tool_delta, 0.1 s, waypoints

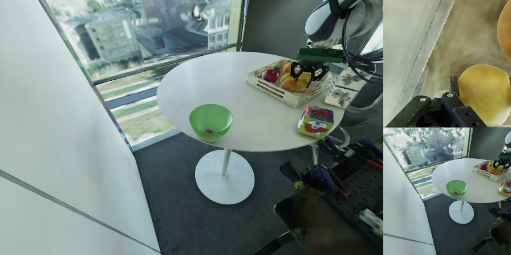R 484 407 642, 2 100 -2, -83 3 55, 49. Camera 448, -6 71 70, 100 8 0

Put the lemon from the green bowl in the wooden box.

R493509503497500500515
